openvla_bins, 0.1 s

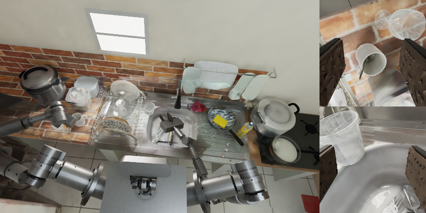R 35 72 1400, -45 -52 73, 89 -18 42, 56. L -582 99 1103, -33 35 87, -85 -51 -12, 43. Camera 1328, 3 -51 -86

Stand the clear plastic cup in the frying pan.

118 112 133 128 131 121 184 128 128 128 128 128 128 144
